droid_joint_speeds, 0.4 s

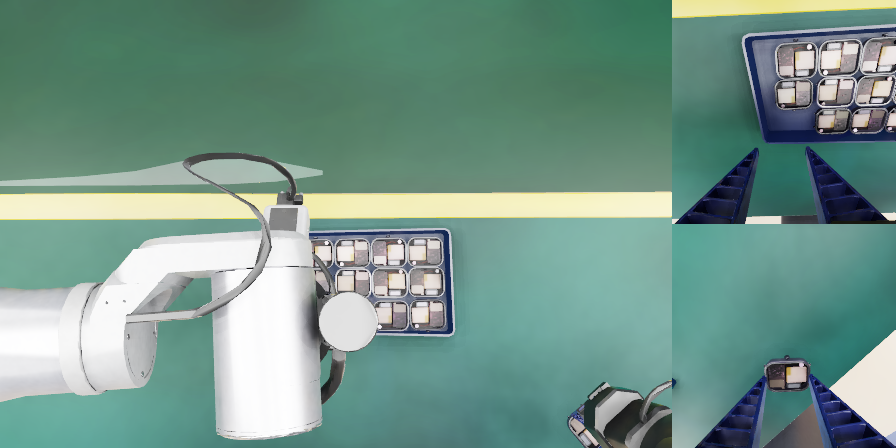R joints -25 -88 57 -143 -54 65 29, 146 -270 67, 0 0 -100, -77 -64 0, 44. L joints -64 38 -69 -111 64 90 5, 264 56 69, 0 0 -100, -1 -100 0, 49. Camera 300 5 709, 11 1 -99, 0 -100 -1

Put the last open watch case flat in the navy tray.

[-0.34, 0.56, 0.07, 0.09, -0.02, 0.51, -0.08, 0.70, 0.13, 0.40, 0.05, -0.28, 0.04, -0.07, 0.12, 0.54]
